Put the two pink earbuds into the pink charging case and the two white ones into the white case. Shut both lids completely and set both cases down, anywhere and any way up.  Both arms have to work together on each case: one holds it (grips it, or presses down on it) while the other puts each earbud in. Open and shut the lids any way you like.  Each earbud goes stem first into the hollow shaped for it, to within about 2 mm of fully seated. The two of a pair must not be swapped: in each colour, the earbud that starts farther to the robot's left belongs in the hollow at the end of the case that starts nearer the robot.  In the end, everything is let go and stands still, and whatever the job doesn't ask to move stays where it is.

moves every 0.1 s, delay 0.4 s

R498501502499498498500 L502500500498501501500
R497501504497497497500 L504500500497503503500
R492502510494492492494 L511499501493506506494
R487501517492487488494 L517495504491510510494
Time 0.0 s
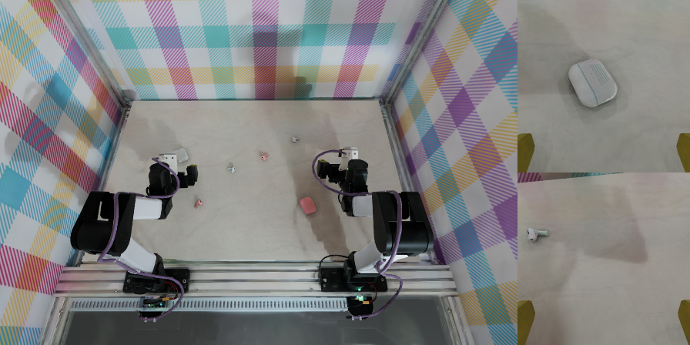C560 R567719389492545589599510504093 L425723388503550586600496499094

R480500526489479483488 L527490507487516514490
R473505528485472480491 L531488506483521517493
R466511528482465478487 L535490502479526520489
R463516525479461477491 L537495497475529523492
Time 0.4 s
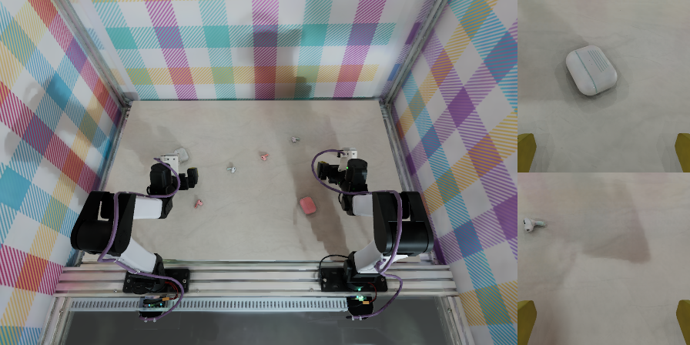C560 R567720390491550586600505507088 L427726387505557582600499495088

R462520522479457478486 L538502491472532524488
R461521518478455480491 L538511487468534524492
R461522515479453483487 L536517482466535524488
R461522513480452486491 L536516480465536522492
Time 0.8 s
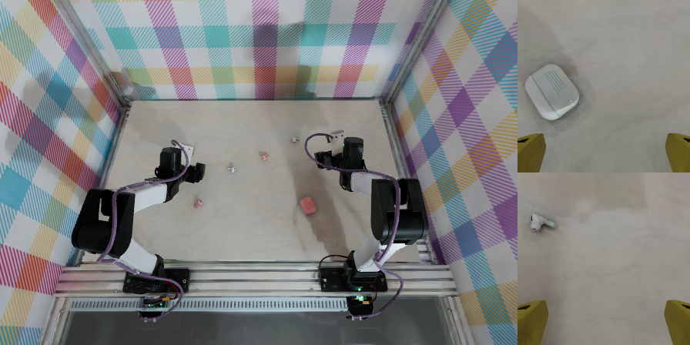C560 R561719403482563576594488533071 L438720392510569572595514473075

R462520509481453490487 L537512478466538520488
R463519505482455493491 L536510477466539519492
R467517497483460496491 L533509475466538517489
R471516492484465499495 L531509473466537516492
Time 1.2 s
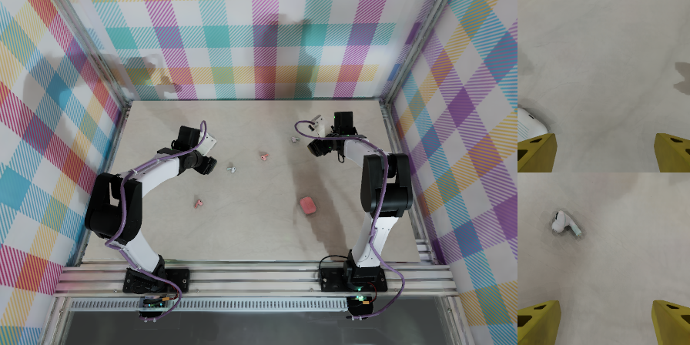C560 R552722417469578554570480569054 L451720395511587549577524441060

R477514484485473501500 L524508470468533514491
R481512481487480502500 L519507469470529512495
R486510477488486503500 L510512467474523509500
R487507480491491503500 L504517468477517507500
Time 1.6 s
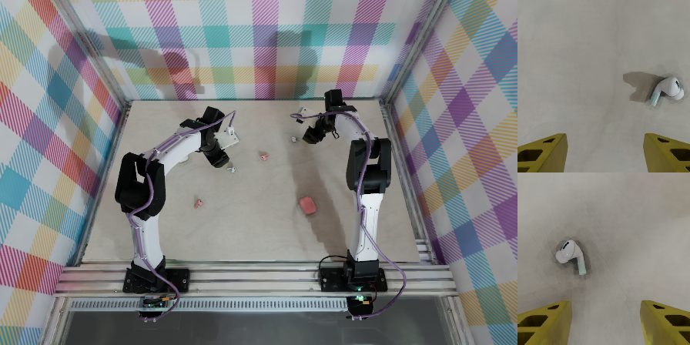C560 R544725426460585533539483591041 L465720397508597524547518414046

R488506484493493503500 L499519469481511505500
R489505488494495504500 L498517475486507503500
R489504489494496504500 L500511480490505501500
R489504491495496504500 L501507482491504500500
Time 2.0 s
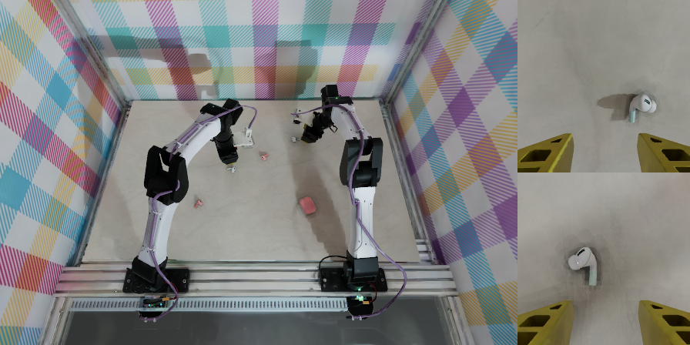C560 R542727425457588522526488596041 L471723396501600506524506403041

R491504492496497503500 L501507482491503500500
R493503494497498502500 L501506483491502500500
R497502496 L501506483491502501500
R500501499 L500506483492502501500
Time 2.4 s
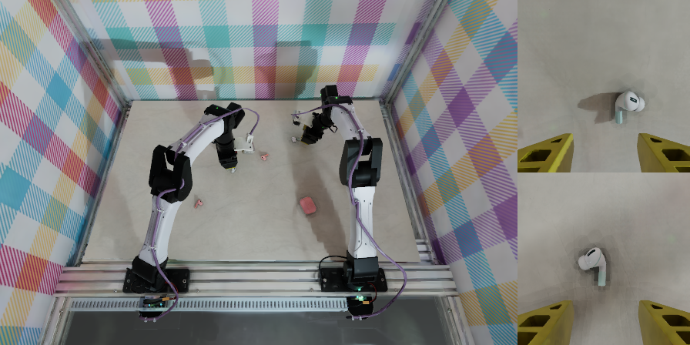C560 R541727423456588519524491597041 L471725394499600501521501402041

L500506484492502501500
L500504488494502500500
L499504492496501501500
L499502496
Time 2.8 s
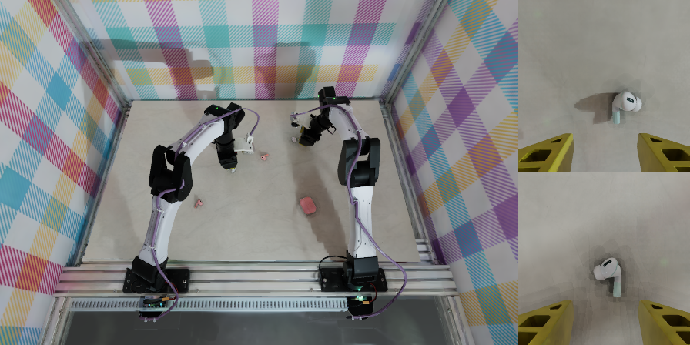C560 R539728422453587516522494597041 L471726393499600499520499402041

L499501498
hold
hold
hold
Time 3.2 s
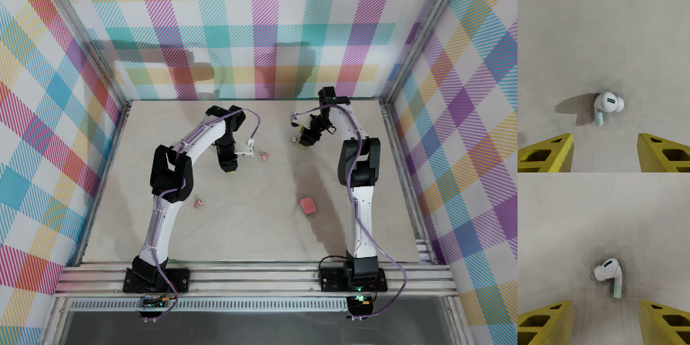C560 R539728422453587516522494597041 L471727390499600494518494402041

L502501501500501500500
L504501501
L506504501501503500500
L507506502501503499500
L506507504502502499500
L504510504
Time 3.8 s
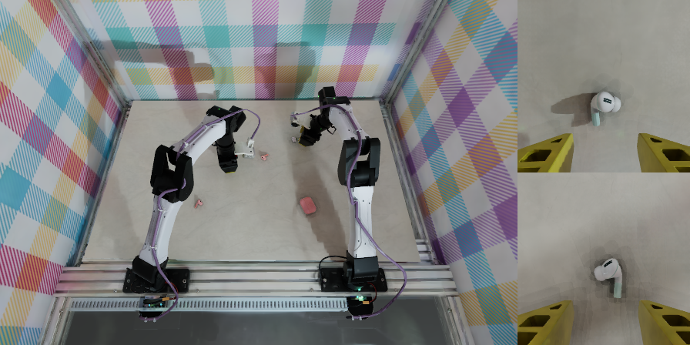C560 R539728422453587516522494597041 L471727390498600493518494402041

L503513505
L503514507
L505511509504501498500
L505509510504501498500
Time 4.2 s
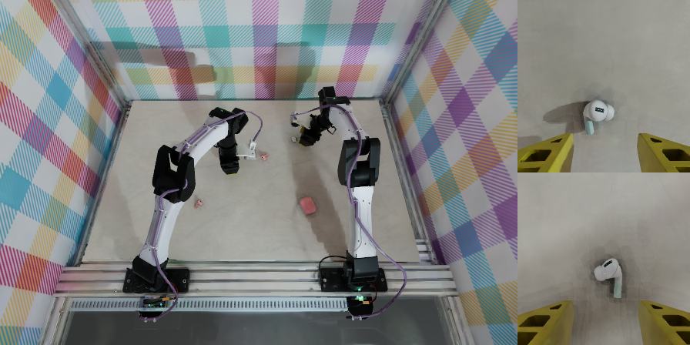C560 R539728422453587516522494597041 L472729388498600492516492402041

L505507510504500498495
L505506509504500498495
L505505509504500498494
L504505508504500498500
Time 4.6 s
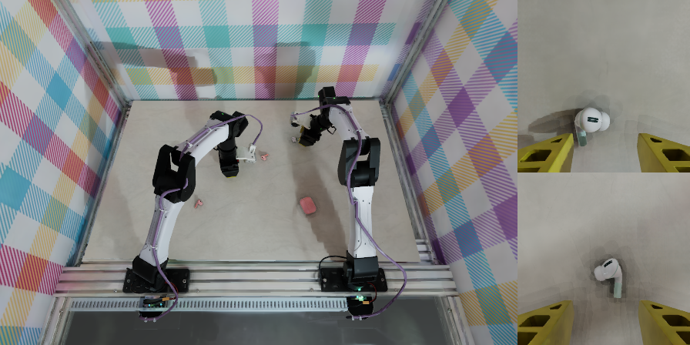C560 R539728422453587516522494597041 L472732387497600491516491402041

L505504509504500498500
L504504508503500498500
L504503509504500498500
L505503509504500498500
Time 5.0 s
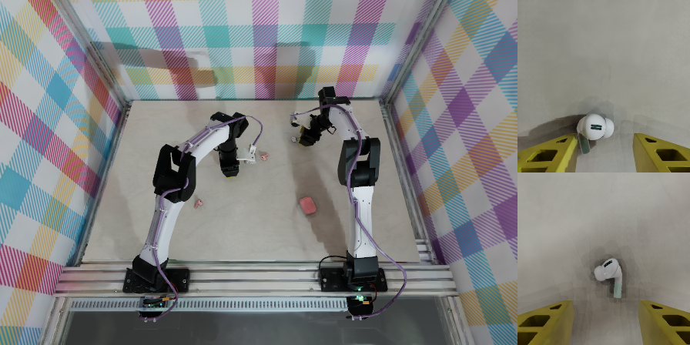C560 R539728422453587516522494597041 L472733388497600491515492402034

L505503509504500498500
L504502508503500498500
L504502508503500498500
L504502507503500498500
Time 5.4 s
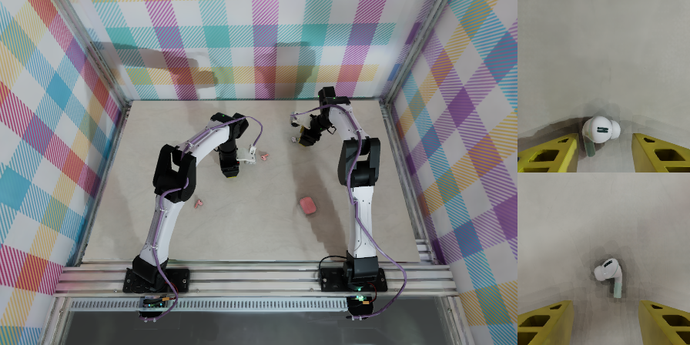C560 R539728422453587516522494597041 L472734388497600491515492402034

L503501506
L502500504502500499495
L500500501500500500495
L500500500500500500494
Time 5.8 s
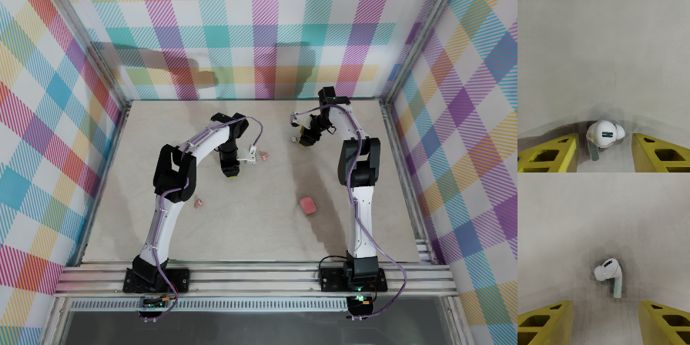C560 R539728422453587516522494597041 L473734389498600493515493401034

L499500499500500500494
L500499499500500500494
L500499499500500500494
L499499499499500500494
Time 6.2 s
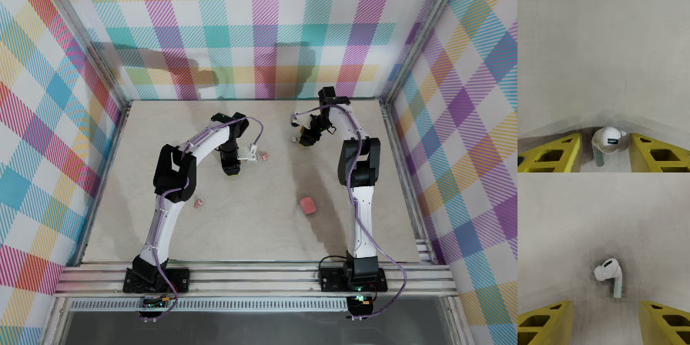C560 R539728422453587516522494597041 L473734390499600494515495401028

L499499499499500500494
L499499499500500500495
L499499499500500500507
hold
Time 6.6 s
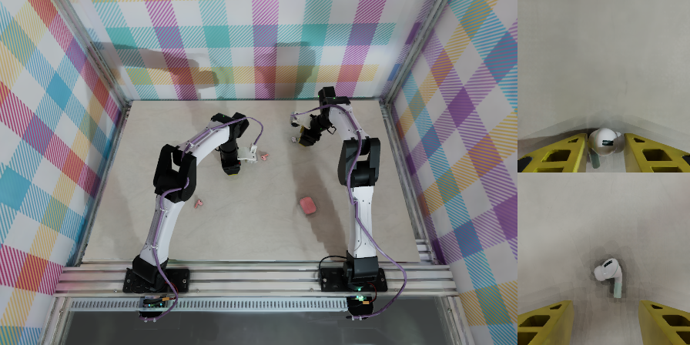C560 R539728422453587516522494597041 L473735390499600494515495401023

hold
hold
hold
L499494499
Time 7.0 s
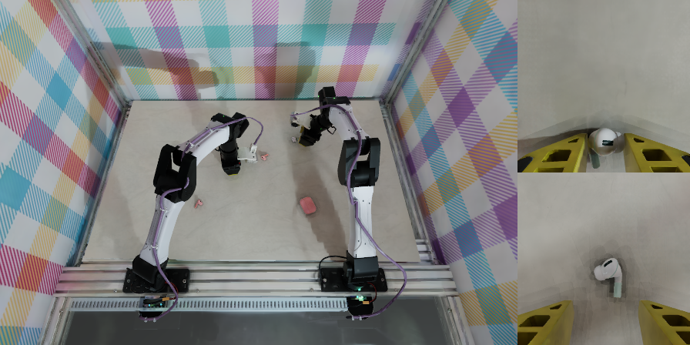C560 R539728422454587516522494597041 L473735390499600494515495401022

L499490499
L496480499
L492470499499499501500
L480466499499496501500
L471464501500494501500
L457470501501491501500
L448472501501490501500
L447474500502490501500
L451477503503491501500
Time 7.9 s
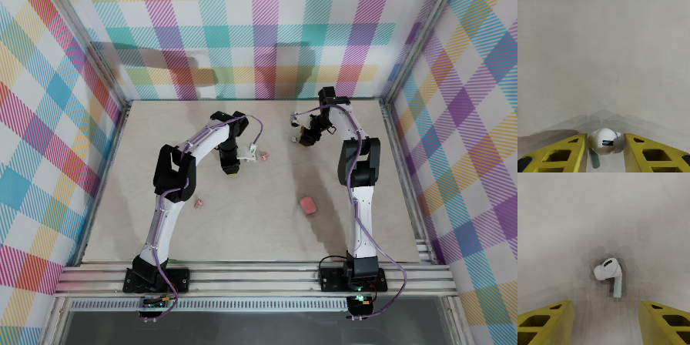C560 R539728422454587516522494597041 L471732389498600491516492402022

L463486504504493501500
L473493506505495501500
L485499508507497501500
L492501510508499500500
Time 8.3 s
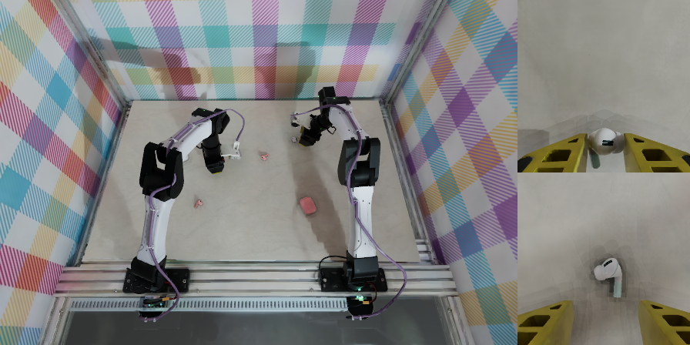C560 R539728422454587516522494597041 L454730388497599487528488405022

L496499513509500500500
L496498515509500500500
L496499515508499500500
L496501515508499500500
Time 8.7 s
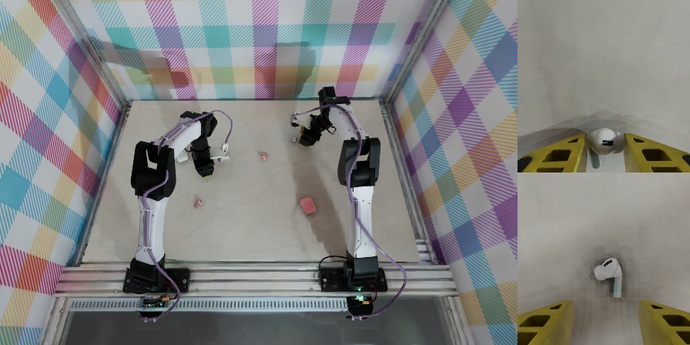C560 R539728422454587516522494597041 L448734386497599484532485406022

L496501514507499501500
L496501514506499501500
L496501514506499501500
L496501514506499501500
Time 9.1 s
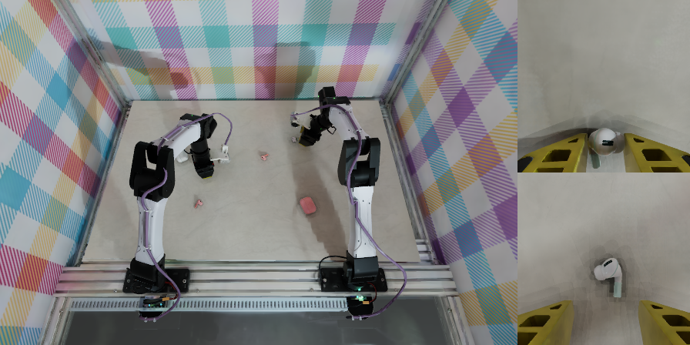C560 R539728422454587516522494597041 L448734386497599485532487406022

L496501514506499501500
L496501514506499501500
L496501514506499501500
L496501514506499501500
R498502501 L496501514506499501500
R496504503 L496501514506499501500
R494507505 L496501514506499501500
R492511507 L496501514506499501500
R489509508 L496501514506499501500
R487505510 L496501514506499501500
R487499511504500501500 L496501514506499501500
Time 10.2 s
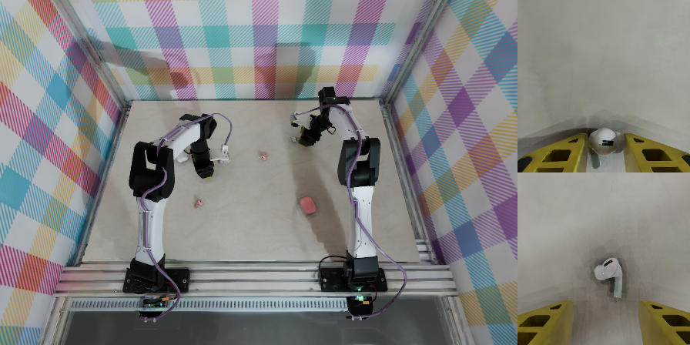C560 R539730421454587515522495597041 L448734386497599486532487406022

R489496512505500501500 L496501514506499501500
R492495512505500501495 L496501514506499501500
R494495512504501501495 L496501514506499501500
R494495511504501501495 L496501514506499501500
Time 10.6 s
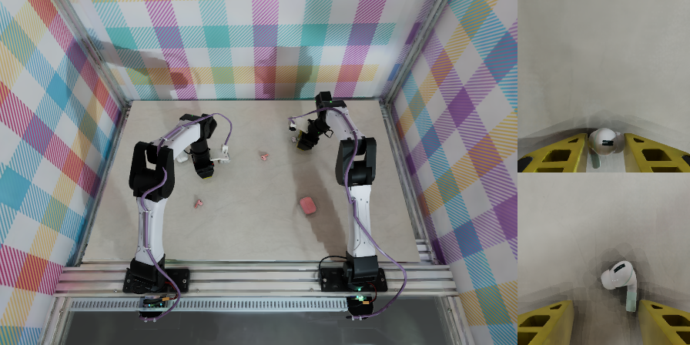C560 R537735421454588512521498598041 L448734386497599486532487406022

R494496510504501501500 L496501514506499501500
R494497509503500501500 L496501514506499501500
R494497508503500501500 L496501514506499501500
R494497507 L496501514506499501500
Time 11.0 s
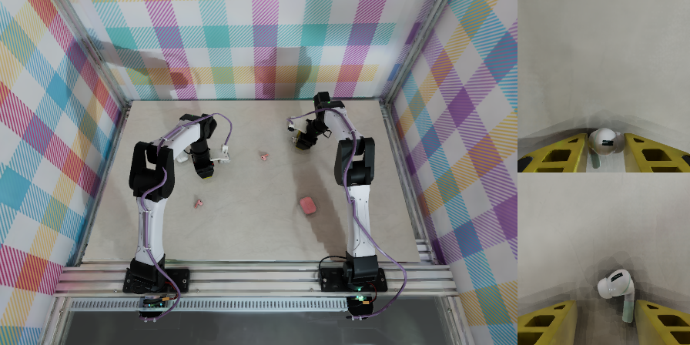C560 R537735421454588512521497598036 L448734386497599486532487406022

R495498506 L496501514506499501500
R495498506503500500495 L496501514506499501500
R494498506503500500495 L496501514506499501500
R495498506 L496501514506499501500
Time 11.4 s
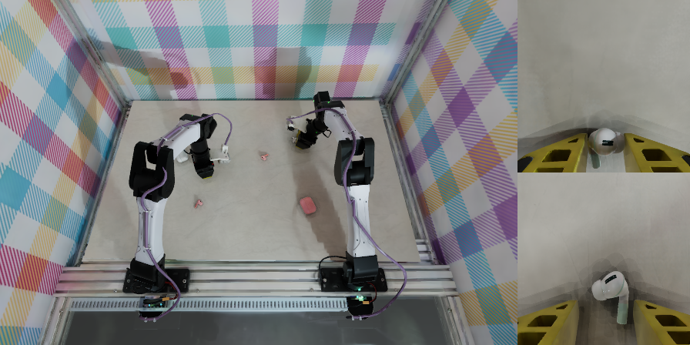C560 R537735422454588513521496598035 L448734386497599486532487406022

R496498505 L496501514506499501500
R499498504 L496501514506499501500
R500498503 L496501514506499501500
R501499501500501500495 L496501514506499501500
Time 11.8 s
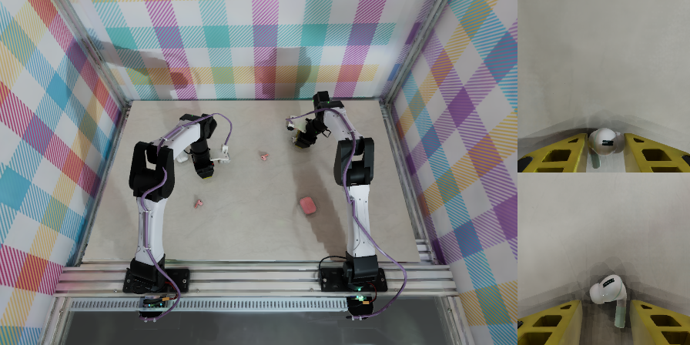C560 R536735423454587514521495598030 L448734386497599486532487406022

R501498501500501500495 L496501514506499501500
R501499501500500500494 L496501514506499501500
R501498501500500500494 L496501514506499501500
R501499500500500500494 L496501514506499501500
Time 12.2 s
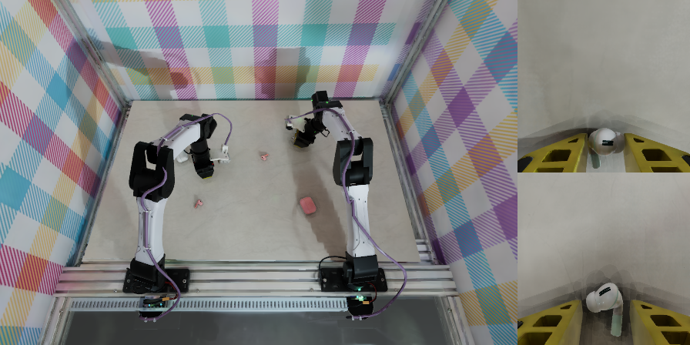C560 R535735423454587515521494598028 L448734386497599486532487406022

R501500498499500500494 L496501514506499501500
R501500497499500500495 L496501514506499501500
R501500498499500500495 L496501514506499501500
R501500498499500500507 L496501514506499501500
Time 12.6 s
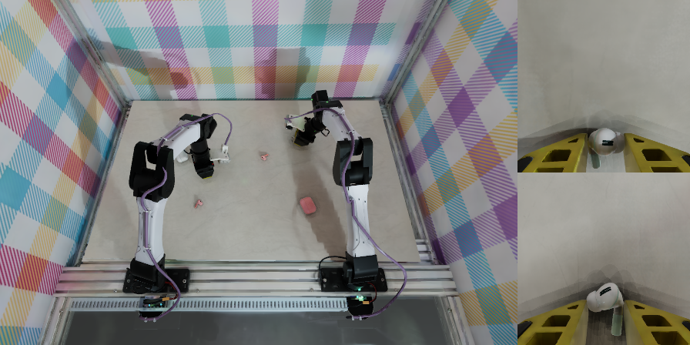C560 R535735424454587516522494597022 L448734386497599486532487406022

R501500498 L496501514506499501500
L496501514506499501500
L496501513506499501500
L496501514506499501500
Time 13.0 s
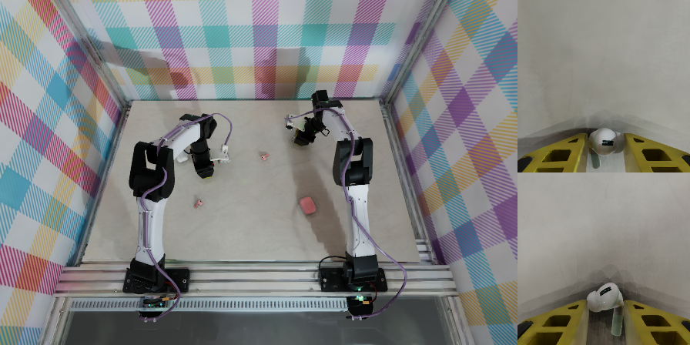C560 R535735424454587516522494597022 L448734386498599486532487406022

L496501514506499501500
L496501514506499501500
L496501514506499501500
R500496499 L496501514506499501514
R500491499 L496501514506499501510
R497482498 L496501514506499501512
R494472498 L496501513506499501506
R485471492 L496495514506499501500
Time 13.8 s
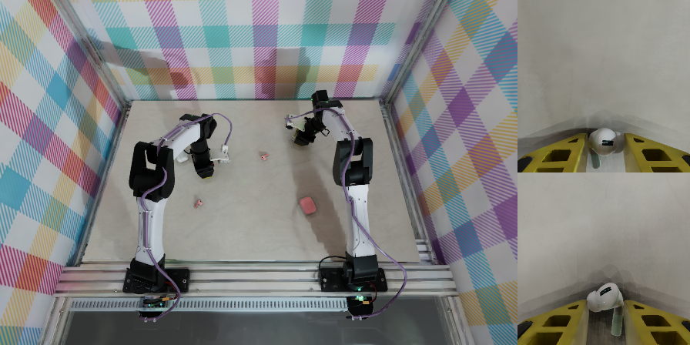C560 R535735424454587516522494597022 L448734386498599486532487406027

R476471485500499500500 L495489514505499501500
R461475474500498499500 L491480516506499501500
R451474467500497499500 L487470518507498501500
R439472462503497499500 L475468519507496501513
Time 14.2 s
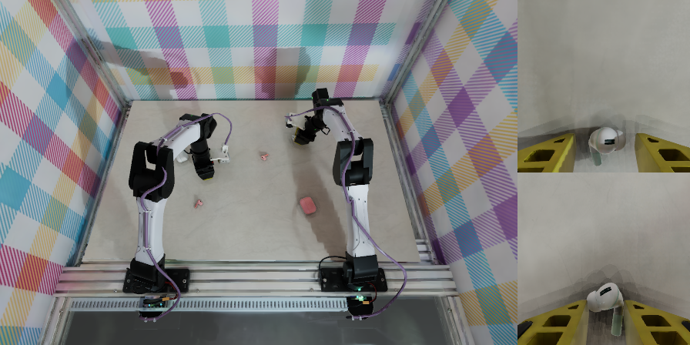C560 R535732424454587515522495597022 L448734386498599486532487406038

R432471465506498500500 L464469516506494502513
R429473464506499500500 L453472513505493502519
R427474465507500501500 L448471512505493502513
R433476468507501502500 L450469512506493503516
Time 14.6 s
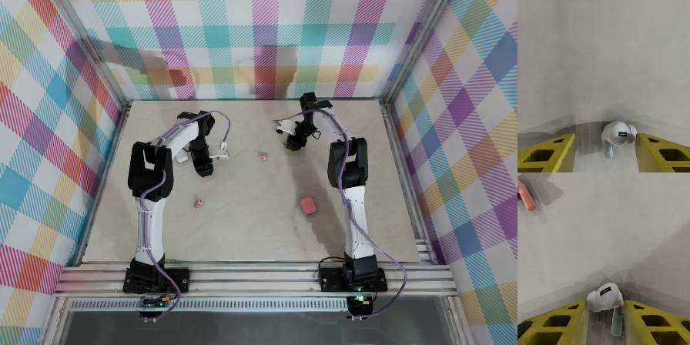C560 R521732412456589505517503599022 L447732390500600491533491406044

R440477471506502502500 L454468513507494503510
R452478479506503502500 L466468511507496503508
R461478486507504503500 L475469509507498503500
R473484493507504503500 L485471506506500503500
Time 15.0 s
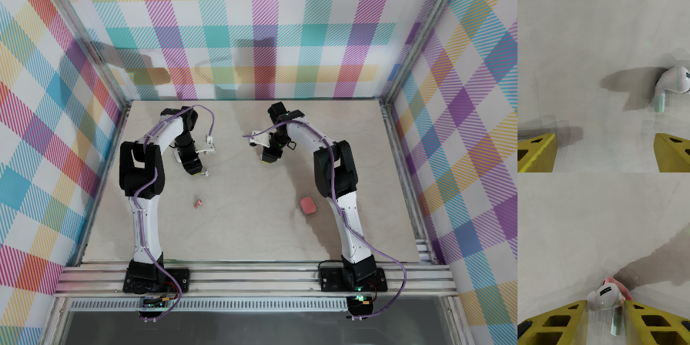C560 R497731397458591502510503599022 L432731394501600492542492410067

R480491497507504503500 L491472506506500502500
R489495502506503503500 L494472505506500502500
R493498505506503504500 L494472505506500502500
R494499507506502504500 L494473505505500502500
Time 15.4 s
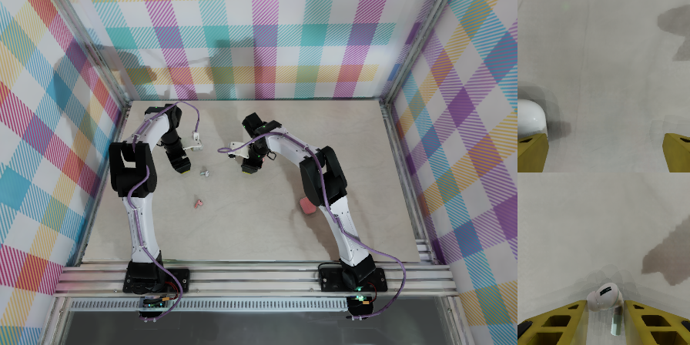C560 R483732388459591501510503599022 L424730396500600493546494411075

R495501506506501503500 L494473505505500502500
R496500506506501503500 L494476504504499502500
R497502504505501502500 L496484500502499502500
R499501502504501501500 L497494497
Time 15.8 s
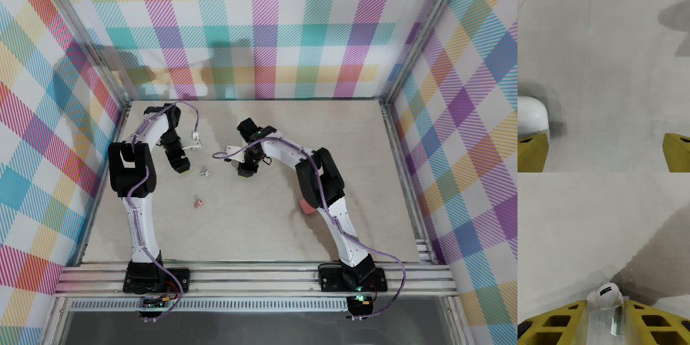C560 R481735388458591503512502599022 L424729396500600494545495411075

L499502497
R501501499 L500504498
R502501499 L500504500
R502501499 L501504501
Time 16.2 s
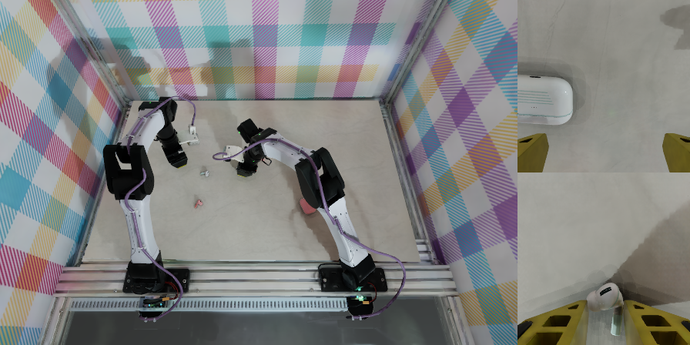C560 R480735389456590506512499599022 L422722398499600500545500411075

R502501499 L501504501
R502501498 L501504501
R502501498 L501504501
R502501498 L501504501
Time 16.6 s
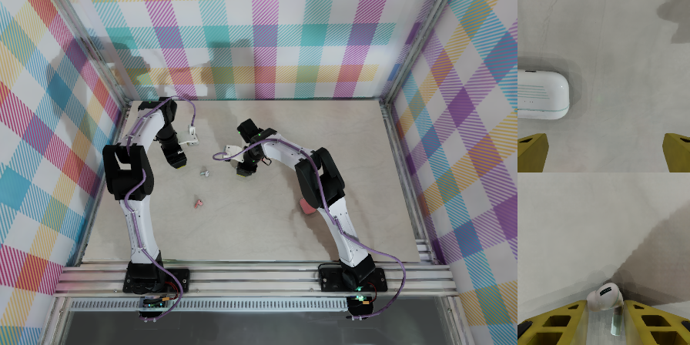C560 R479735389456589506512499599022 L422722397498600499545500411075

R502501499 L501505500
R502501498 L501505500
R502501498 L501505500
R502501498 L501505500
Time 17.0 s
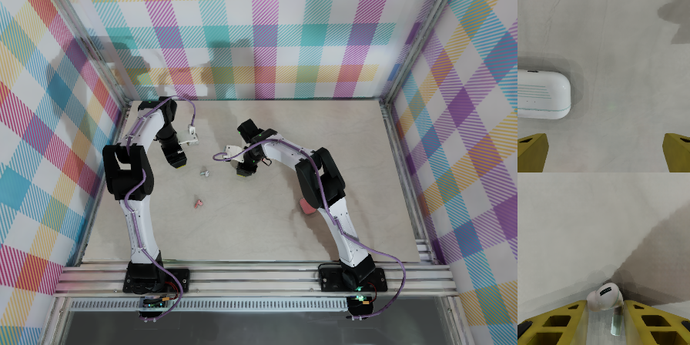C560 R479735389455589507512498599022 L422722397498600499545500411075

R501501498 L501505500
R501501498 L501505500
R501501498 L501503500
R501501498 L501502500
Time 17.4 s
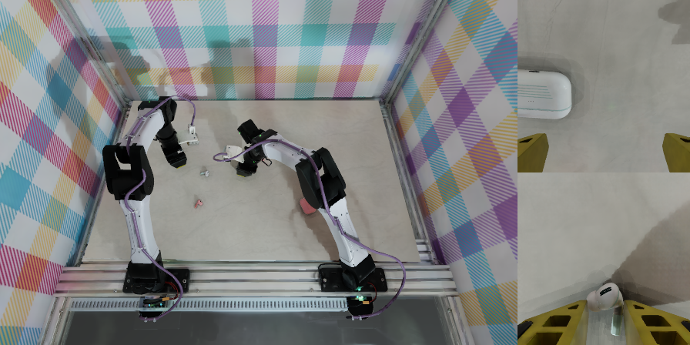C560 R479735389455589508512497599022 L422722397498600499545500411075

R501501498
R501501498
R501501498499500499514 L500500504
R501501498499500499510 L500500508
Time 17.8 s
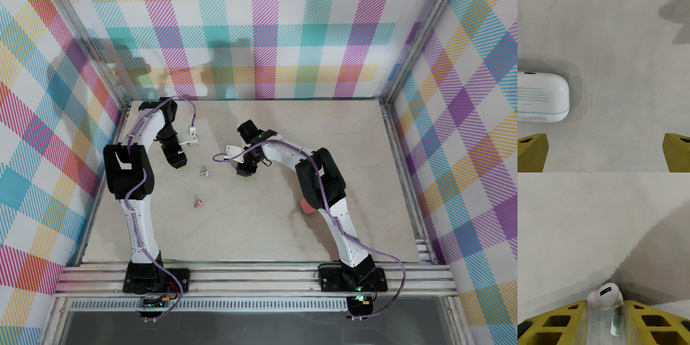C560 R479735389455589509512497599022 L422723397498600498545499411075

R500500499499500500513 L500500514
R500499498498499501506 L501500515
R502495497 L501499514
R505490497 L501499512
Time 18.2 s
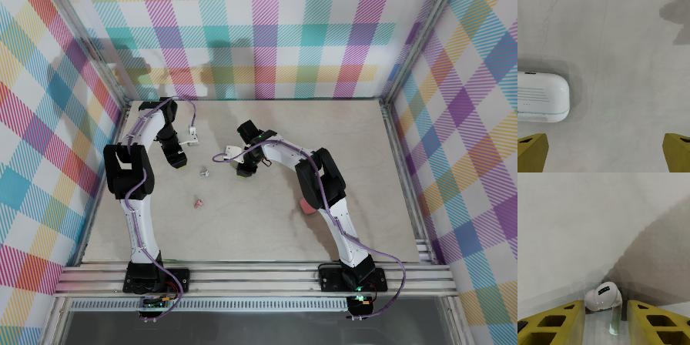C560 R480735390457590510513495599033 L422723398498600499546500411075

R508479494499499502500 L501499508
R510469491499499504500 L500500505497501500500
R505462486500499510509 L500500499496501500500
R495455486503499517509 L500500496496501500500
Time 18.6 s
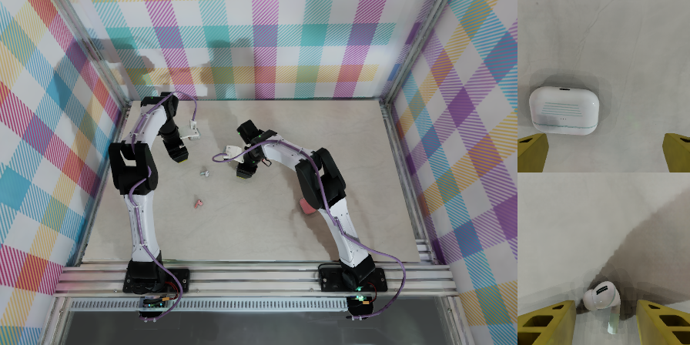C560 R480735390457590510513496599038 L423723406498600502546502411075

R482453484505498527515 L500500494497501500500
R470453484507498534510 L500500493
R463461483507497539516 L500500494
R458466482507495542511 L500500494
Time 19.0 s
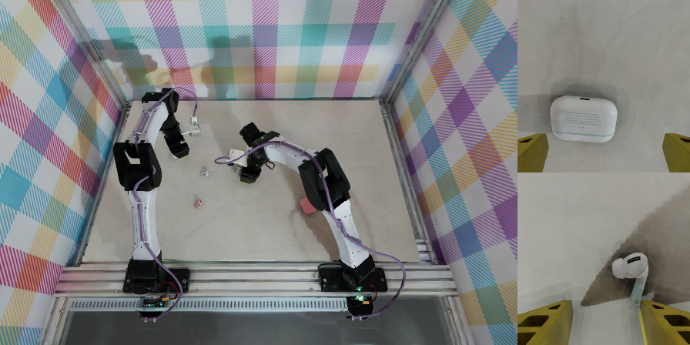C560 R485734381459591503513502599047 L423723409498600501546502411075

R457470486508493540512 L500500494
R458469491509493537507 L500500495
R463465500510494532506 L500500496
R469467501509494526500 L500499497
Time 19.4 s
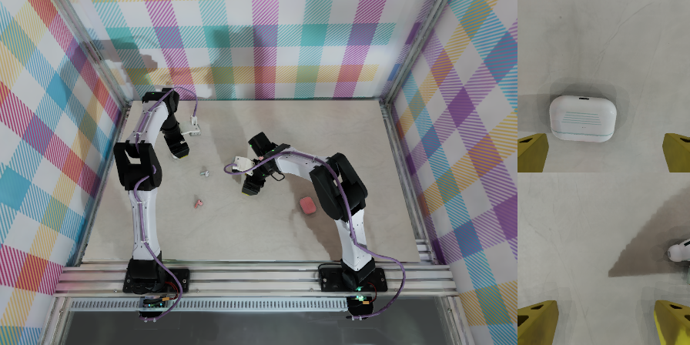C560 R483733370441581502514507599067 L423723409498600500546501411075

R475468505508495520500
R480469508507496516500 L500498500
R483472508507496513500 L501497501
R486475507506496511500 L500497501
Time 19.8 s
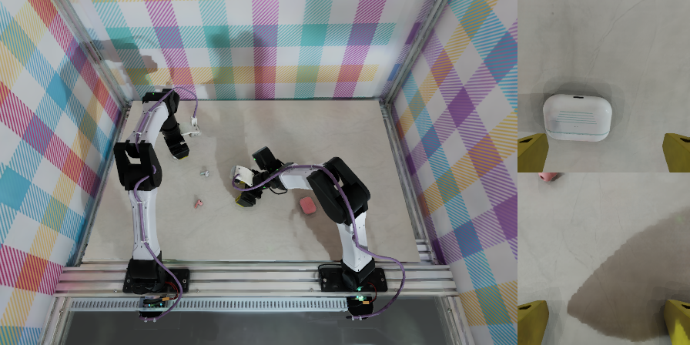C560 R477734365425566502510508599076 L423724407498600499546499411075

R487477506506496511500 L500497501
R487477506506496510500 L500497501
R489479507505497509500 L501497501
R491483506504498507500 L500497501
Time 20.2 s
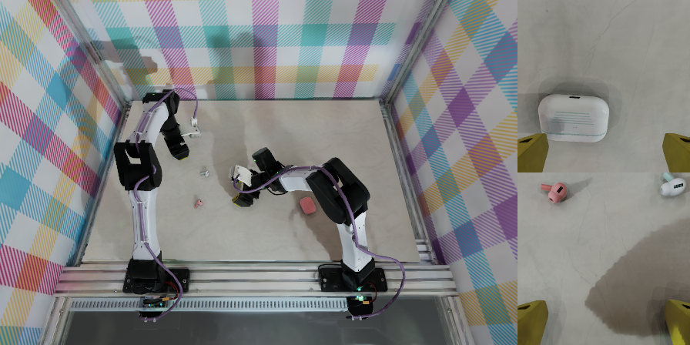C560 R475732366422562503509507599076 L423724407498600498546499411075

R494486506504499505500 L500497501
R496489506503500503500 L500497501
R497492506502501502500 L500497501
R498494505 L500497501
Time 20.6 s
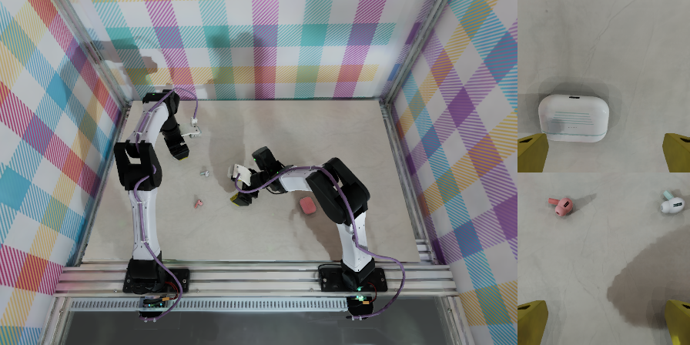C560 R473729366418557502505505600076 L423724407498600498545499411075

R499495504 L500497501
R500496503 L500497501
R501498502 L500497501
R501498501 L500497501
